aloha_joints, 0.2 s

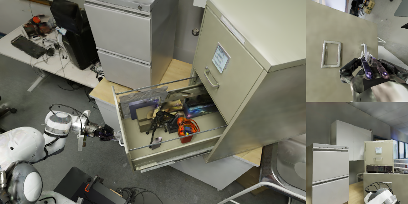R joints 6 -13 35 -149 -58 95 40, 386 20 219, 34 -89 -31, -25 23 -94, 13. Camera 110 -346 1106, 51 30 -81, 50 -87 -1
[0.109, -0.222, 0.612, -2.605, -1.018, 1.662, 0.692, 0.16]

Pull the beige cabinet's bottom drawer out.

[0.130, -0.243, 0.633, -2.623, -0.976, 1.636, 0.697, 0.60]
